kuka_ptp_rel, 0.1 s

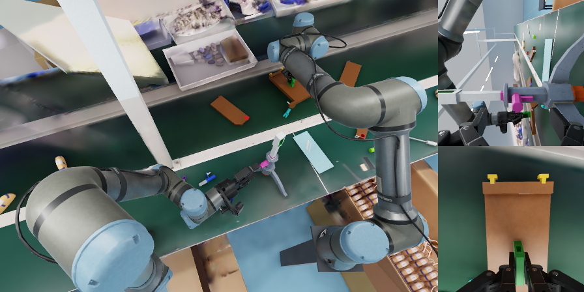R joints -74 -139 -57 -82 89 -14, 774 -312 74, -8 -6 -99, 50 -87 1, 14. L joints -128 -99 -143 -117 -74 270, 267 -92 149, 57 -82 0, 1 1 -100, 88. Camera -80 39 1008, 46 1 -89, -1 -100 -2

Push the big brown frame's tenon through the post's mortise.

R: PTP_REL {A1 1.06, A2 0.58, A3 -0.65, A4 -0.51, A5 0.23, A6 5.29}
R: GRIP(0.1)
L: GRIP(87.2)
